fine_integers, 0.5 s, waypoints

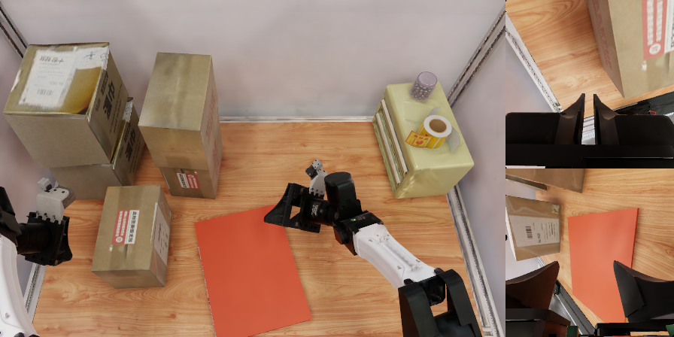R 367 -65 113, 40 73 -56, 16 -65 -74, 88. L 258 413 186, 36 -21 -91, -28 -95 11, 11. Camera -6 -5 1027, 49 1 -87, 0 -100 -1
36708,-6544,11316,-22134,266,-5510,8760,25760,41328,18645,28986,-3791,5811,1106

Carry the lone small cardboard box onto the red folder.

34712,14115,12589,-15812,3544,-4031,8760,33058,40507,11956,26461,521,5040,17
